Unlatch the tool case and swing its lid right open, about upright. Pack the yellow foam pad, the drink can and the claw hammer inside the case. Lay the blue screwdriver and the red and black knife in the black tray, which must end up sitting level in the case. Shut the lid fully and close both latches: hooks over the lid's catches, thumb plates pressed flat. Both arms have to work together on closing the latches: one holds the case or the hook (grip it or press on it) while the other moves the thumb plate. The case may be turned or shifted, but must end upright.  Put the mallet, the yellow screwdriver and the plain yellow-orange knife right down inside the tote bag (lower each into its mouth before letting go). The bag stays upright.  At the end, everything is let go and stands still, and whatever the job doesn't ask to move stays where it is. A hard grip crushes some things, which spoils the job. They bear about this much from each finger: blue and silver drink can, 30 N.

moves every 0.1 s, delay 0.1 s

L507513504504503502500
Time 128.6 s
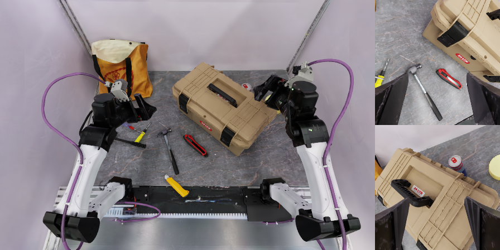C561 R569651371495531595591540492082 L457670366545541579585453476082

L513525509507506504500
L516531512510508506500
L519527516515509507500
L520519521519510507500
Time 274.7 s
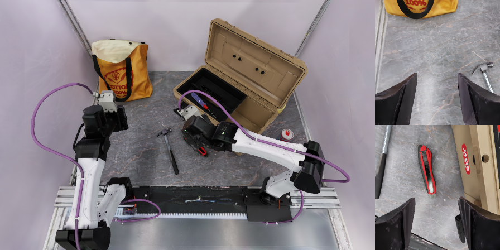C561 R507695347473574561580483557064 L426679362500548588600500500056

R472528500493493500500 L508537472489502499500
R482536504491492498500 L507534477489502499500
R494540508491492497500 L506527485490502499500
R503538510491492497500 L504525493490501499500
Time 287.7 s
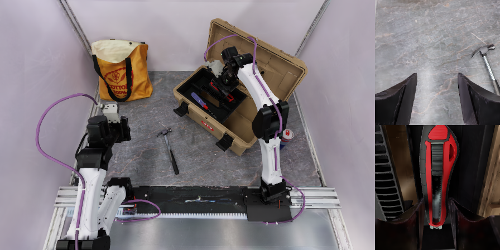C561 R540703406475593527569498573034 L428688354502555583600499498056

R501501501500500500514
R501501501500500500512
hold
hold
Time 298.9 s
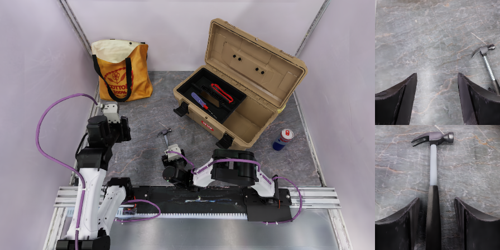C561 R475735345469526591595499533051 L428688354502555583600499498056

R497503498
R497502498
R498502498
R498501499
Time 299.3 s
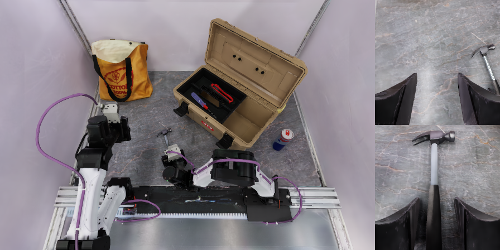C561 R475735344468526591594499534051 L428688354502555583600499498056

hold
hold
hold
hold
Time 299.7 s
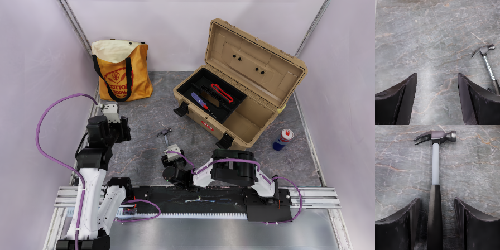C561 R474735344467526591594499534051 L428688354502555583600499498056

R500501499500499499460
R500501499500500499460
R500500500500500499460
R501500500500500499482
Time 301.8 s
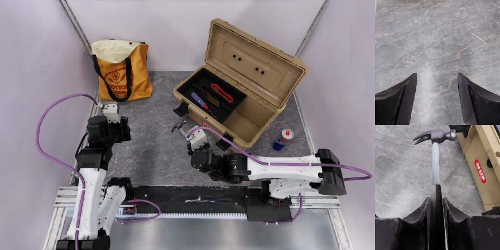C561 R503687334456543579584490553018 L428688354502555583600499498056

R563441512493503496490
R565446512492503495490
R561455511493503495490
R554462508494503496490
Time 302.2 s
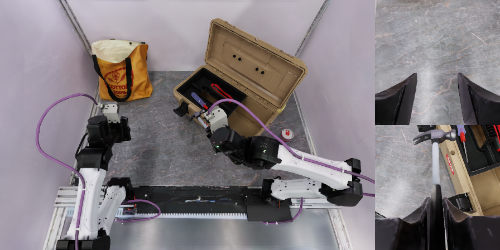C561 R521672339464552577587489549018 L428688354502555583600499498056

R547468506495502497490
R532474502497500499490
R531474505498501500490
R532474507498501500490
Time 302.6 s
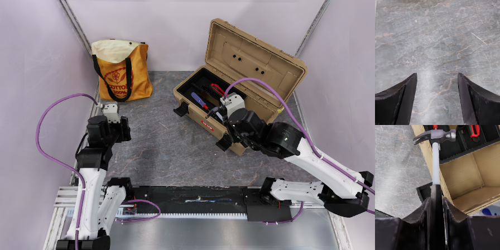C561 R537667342473563573588485545018 L428688354502555583600499498056

R538471510498503500490
R529473510501503502490
R527479509500501501490
R528485509499501499490
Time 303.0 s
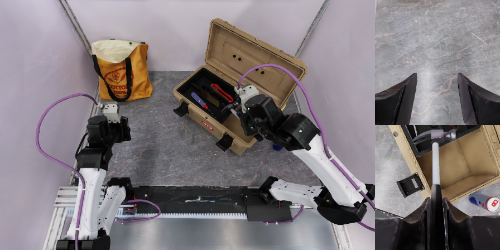C561 R548664345480568571590485540018 L428688354502555583600499498056

R535484513499502499490
R528482513502502500490
R524485512502501499490
R520488511503500499490
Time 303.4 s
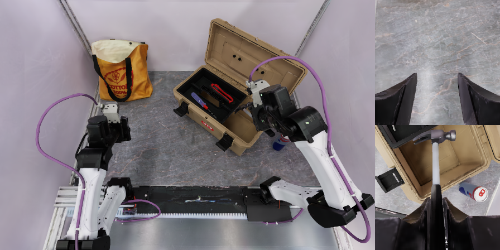C561 R560665348489575566592483535018 L428688354502555583600499498056

R521490513503501499490
R522489514504502499490
R513487511505500500490
R507490510506498501490
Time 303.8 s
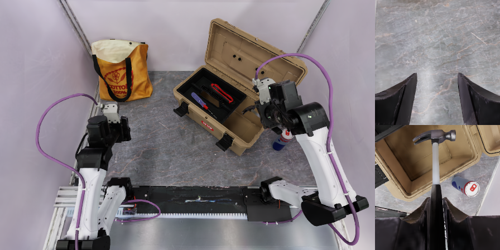C561 R568668350494579561593482533018 L428688354502555583600499498056

R503491509508498503490
R502492509509498503490
R502494509509499503490
R501493511510498503490
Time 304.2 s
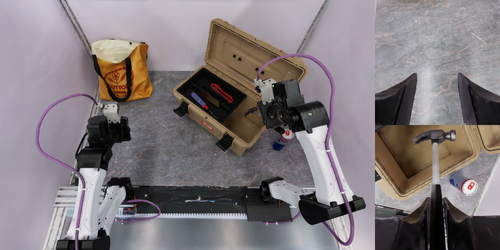C561 R570670349494581558592482534018 L428688354502555583600499498056

R501490513512499504490
R501490514512499504490
R499488513513499503490
R497486513512499503490
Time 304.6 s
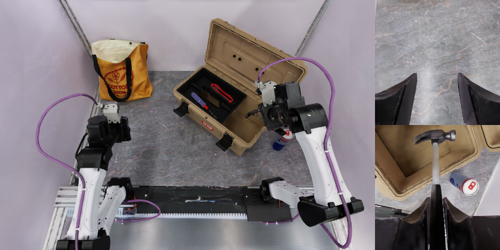C561 R572673350494582558592483534018 L428688354502555583600499498056

R496484513512499503490
R496483512512499503490
R496483512512499503490
R497483512512500503490
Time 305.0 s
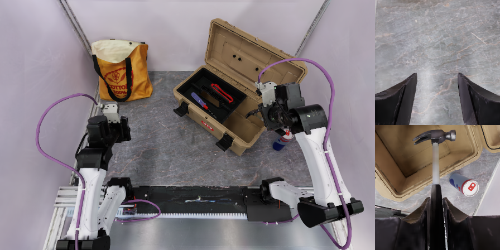C561 R572673350493581558592482535018 L428688354502555583600499498056

R497484511511500503490
R498487509508500502490
R498493508505500502490
R499497506
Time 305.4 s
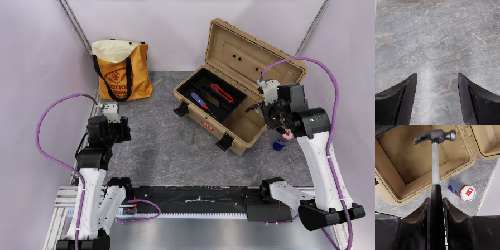C561 R571670352491575565592481534018 L428688354502555583600499498056

R500498504
hold
hold
hold
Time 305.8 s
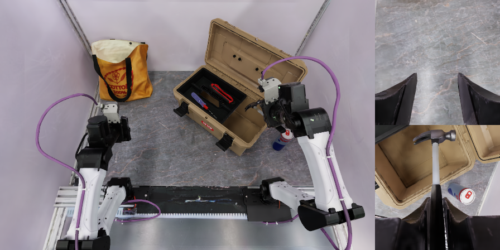C561 R571669353491574566593482533018 L428688354502555583600499498056

hold
R498513501493502500490
R496525503487503500490
R493535507484504501490
R491540508482505501490
R488542509484505502490
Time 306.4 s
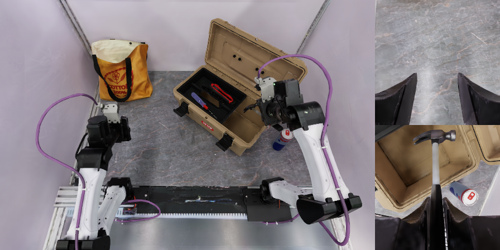C561 R570675356492580559593484534018 L428688354502555583600499498056

R485537510488505503490
R482534514492505504490
R480532516495505504490
R480531516497504504490
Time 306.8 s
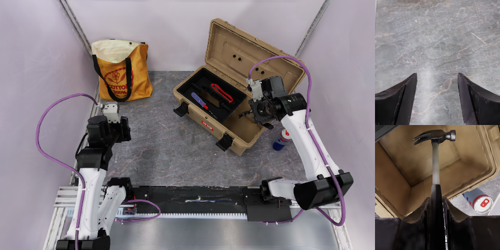C561 R567686360492587549594490532018 L428688354502555583600499498056

R480530515499504505490
R482525513501504505490
R483522512502504505490
R483519511503503505490
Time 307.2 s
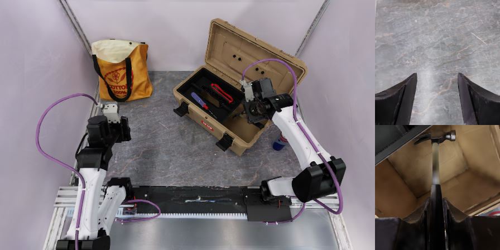C561 R562695366491587548595493531018 L428688354502555583600499498056

R484518510504502505490
R485517509504502505490
R486516508505502505490
R486515508506502505490
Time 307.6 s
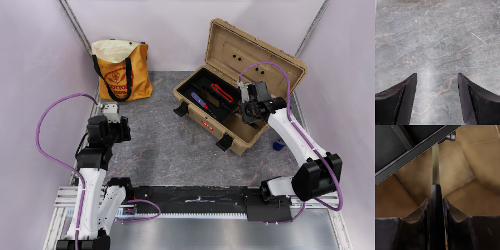C561 R559700369488584552596495529018 L428688354502555583600499498056

R487514507506502505490
R488512506507501505490
R489509507507501505490
R490507507508501505490
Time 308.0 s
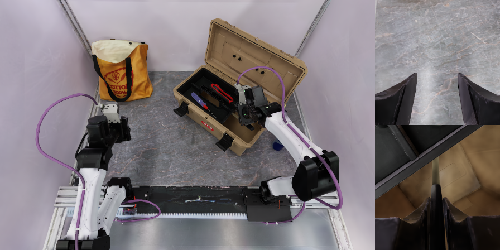C561 R557706372486582556596497529018 L428688354502555583600499498056

R489505506509501506490
R489504506509501506490
R489503505510500506490
R490500505510500507490
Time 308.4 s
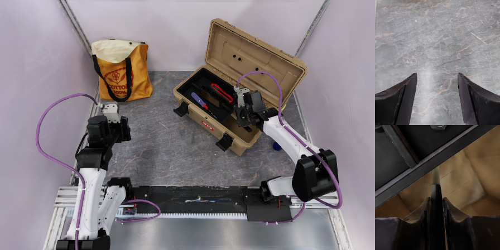C561 R555711374484578560596497528018 L428688354502555583600499498056

R490499506511500507490
R490498506511500507490
R491498506511500507490
R492499506510500507490
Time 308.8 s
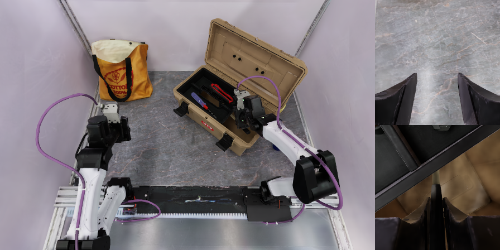C561 R555714375482574565596498529018 L428688354502555583600499498056

R492498506510500507490
R492498506510500507490
R493497506511500507490
R495497504509500506490
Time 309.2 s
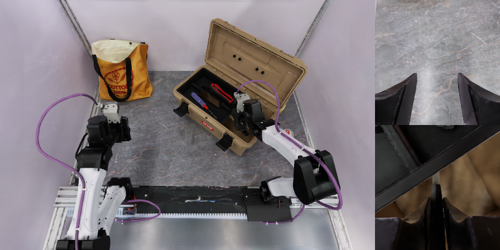C561 R554718375479569569595500530018 L428688354502555583600499498056

R496496502507500506490
R496495501505501505490
R498496500504501504490
R499498499503501504490
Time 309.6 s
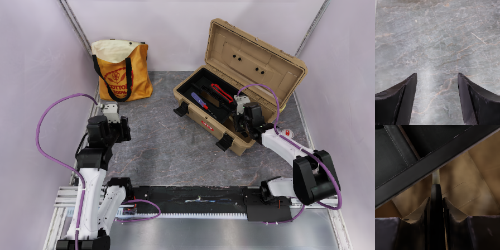C561 R553719375477567571595501530018 L428688354502555583600499498056

R499497498503501503490
R499497498503501503490
R499496498502501503490
R499496498502501503490
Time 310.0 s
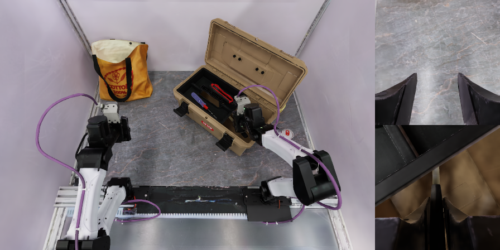C561 R553720375476566572595501530018 L428688354502555583600499498056

R499496498501501503490
R499496498501501502490
R499495499
R499496499
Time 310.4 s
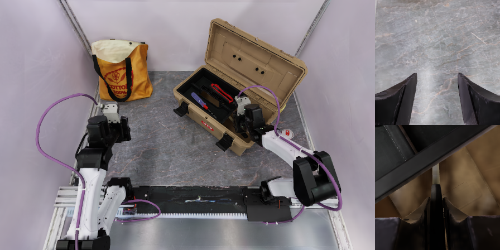C561 R553719375476565572595502530018 L428688354502555583600499498056

R499498499
hold
hold
hold
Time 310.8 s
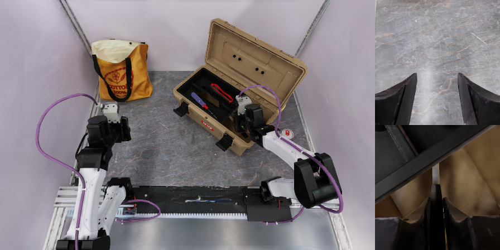C561 R553718375476564573596503529018 L428688354502555583600499498056

hold
R500501499500500500514
R500501500500500500514
R500501500500500500513
R501504497
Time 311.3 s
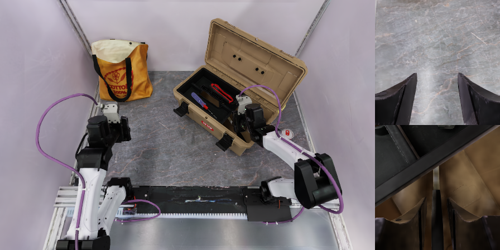C561 R553717376476562575596503529030 L428688354502555583600499498056

R501508495496500499500
R502509495496500499500
R502508495496500499500
R504489493496500499500
R505469491496500499500
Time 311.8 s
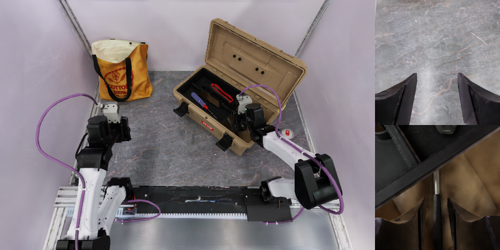C561 R553717376476562574596503529031 L428688354502555583600499498056

R507448490
R508429494
R510435492
R512451487496500498500
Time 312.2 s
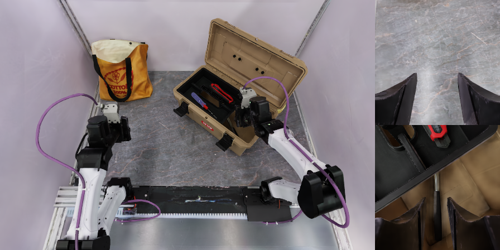C561 R554698376475559577596503529031 L428688354502555583600499498056

R524467477493499497500
R536472469493499497500
R544477465495499497515
R542479465497498497515
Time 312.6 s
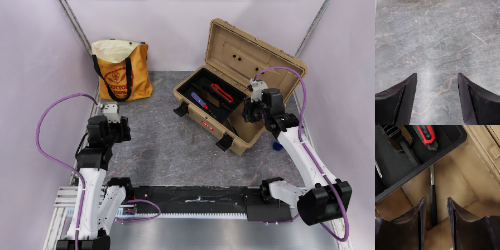C561 R564688370478563575597505524034 L428688354502555583600499498056

R534484468497496498511
R531491469496495498515
R531494469496495498514
R530494469497494498511
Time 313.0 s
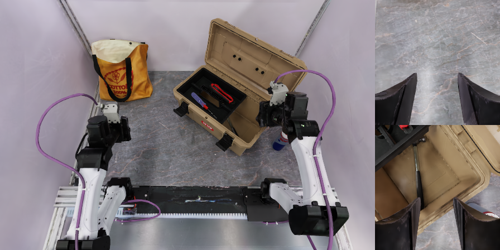C561 R575685363481564575598505521053 L428688354502555583600499498056

R529496468497494498515
R528498468498494498514
R525501469498494498511
R525506471498494498510
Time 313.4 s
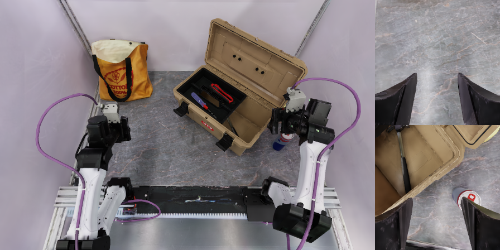C561 R588685354485566573598504517072 L428688354502555583600499498056

R524510474498494498509
R524513477498494498507
R521519483498494499500
R516523489498493499500
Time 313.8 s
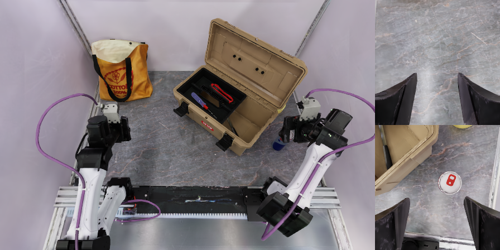C561 R599686346490567573599501513081 L428688354502555583600499498056

R511526494497493501500
R508523496498494501500
R504518501500495501500
R501514505501496500500
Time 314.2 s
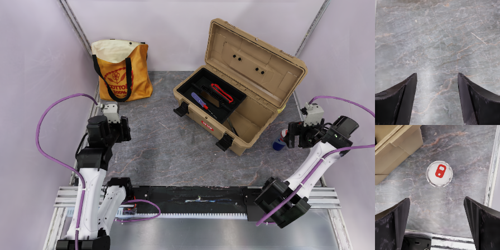C561 R605694343489570570599501514081 L428688354502555583600499498056

R498512509502496500500
R498509510502496500500
R498508510502496500500
R498509509
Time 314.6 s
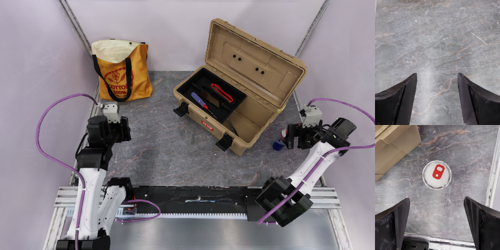C561 R605697344488570571599501516081 L428688354502555583600499498056

R498510508
R497509506
R497506505
R498504503
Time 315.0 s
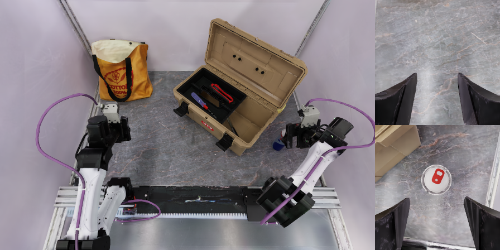C561 R605699346488569571599500517081 L428688354502555583600499498056

R498504502
R497504501
R497504501498499503500
R497504501
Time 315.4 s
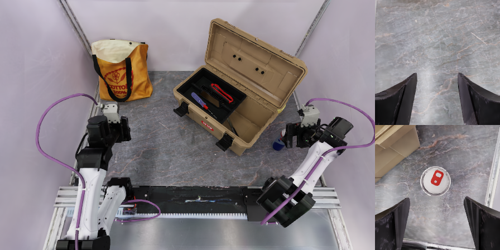C561 R605699347488569571599500517081 L428688354502555583600499498056

R497503500
R498500500
R498499499
R498499499
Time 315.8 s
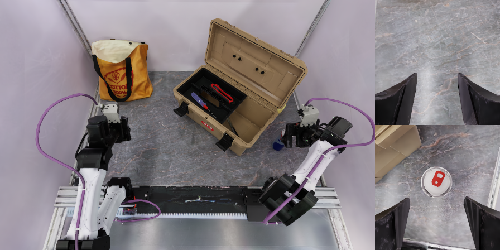C561 R605700347486570570598502518081 L428688354502555583600499498056

R498499499
R498499499
R498499499
R498499499
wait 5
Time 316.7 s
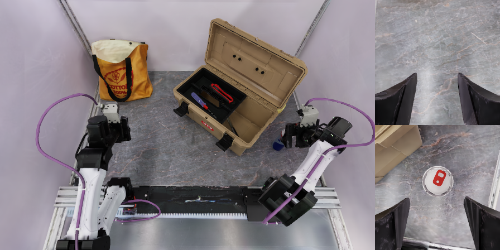C561 R605700347486570570598502518081 L428688354502555583600499498056

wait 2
R500509506
R499517511
R499518512
R503519513
R509515514501503497500
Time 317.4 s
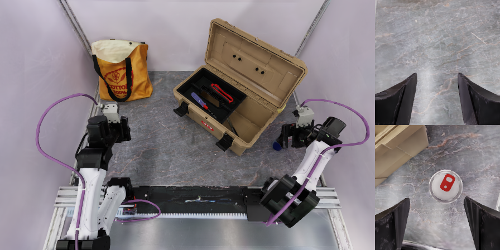C561 R602704348482570569598505521081 L428688354502555583600499498056

R510516513501504496500
R510515512501504496500
R510512511501504496500
R511510511501503496500
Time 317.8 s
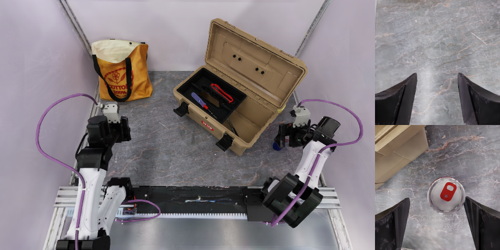C561 R601708351482569570598505520081 L428688354502555583600499498056

R511509509500503496500
R510510508500503496500
R509510508499503497500
R508509507500503497500
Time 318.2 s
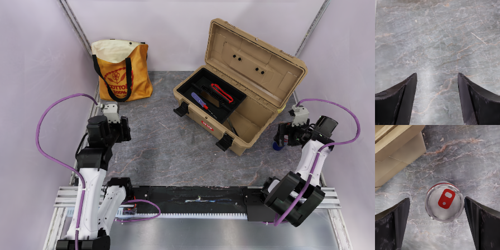C561 R601710353483569571598504520081 L428688354502555583600499498056

R509508506499503497500
R509506504500503497500
R509505503500503496500
R509504503500503497500
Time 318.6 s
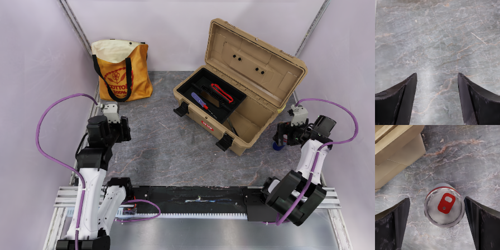C561 R602711354483569571598504520081 L428688354502555583600499498056

R508505502499503497500
R507503502499502497500
R505503501
R503502500
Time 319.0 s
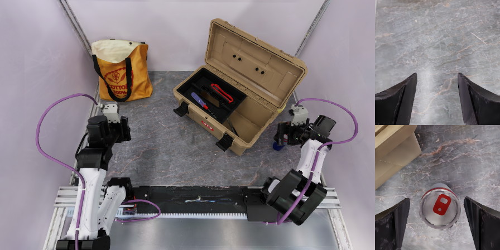C561 R603712355486569571598502518081 L428688354502555583600499498056

R501501500
hold
hold
hold
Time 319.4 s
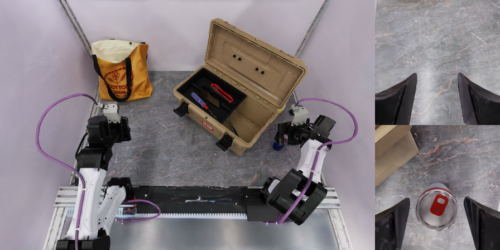C561 R604712355487570570598501517081 L428688354502555583600499498056

hold
R499499500500500501494
R499499500500500500494
R499499500500500500488
R499499500500500500488
R500499500500500500488
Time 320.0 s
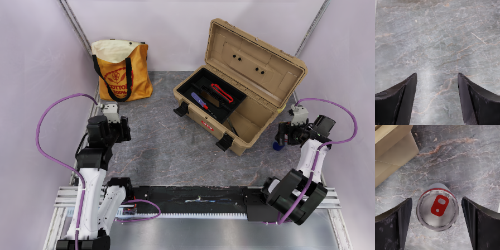C561 R604712355486570570598501518071 L428688354502555583600499498056

R500499500500500500488
R500500500500500500488
R500499500500500500488
R500499500500500500488
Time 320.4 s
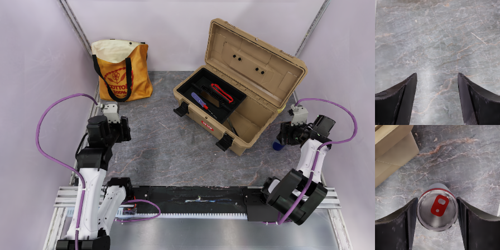C561 R604712355486570570598501518054 L428688354502555583600499498056

R500499500500500500488
R500499500500500500494
R500499500500500500494
R501480500500500500494
